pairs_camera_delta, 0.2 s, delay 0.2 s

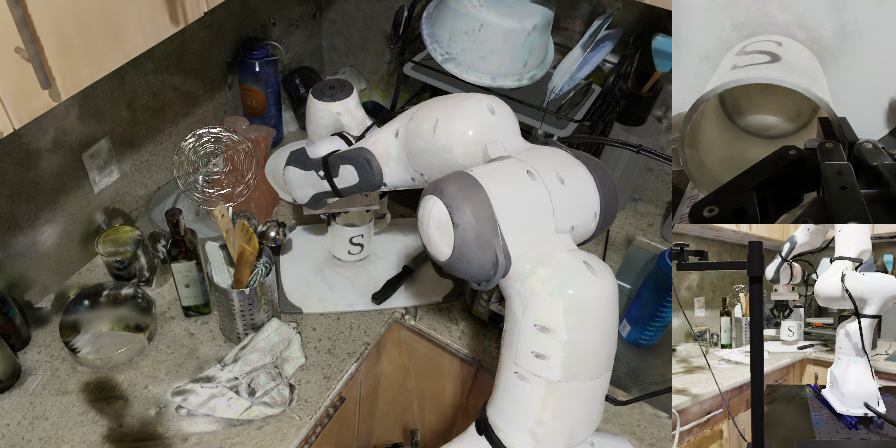R -11 -10 1274, -1 60 80, -100 7 -7, 6. Camera 1206, 0 -68 -73

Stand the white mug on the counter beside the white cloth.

position x=+0 y=-1 z=-5 rotation rx=-1.0 ry=-0.3 rz=-0.2 grip=-6
